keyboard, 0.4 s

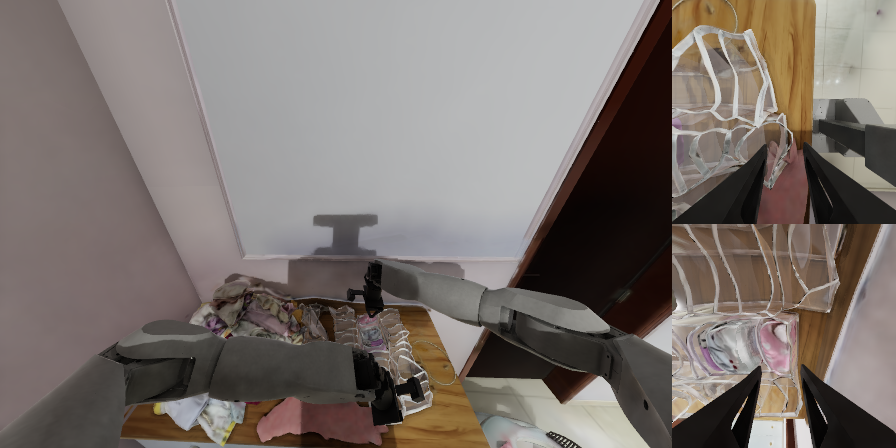R 135 682 538, -7 100 -1, -1 1 100, 46. L 150 709 236, 42 91 0, 0 0 -100, 41. Base. Camera 799, -1 45 89, 100 1 0

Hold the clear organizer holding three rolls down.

R> d2 f3 w1 x1 L> d3 f16 s1
